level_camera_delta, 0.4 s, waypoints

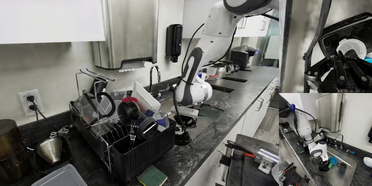R 257 515 733, 2 100 -1, -87 2 50, 8. Camera 462, -1 35 94, 100 2 0

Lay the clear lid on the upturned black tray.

R492509510501502502492
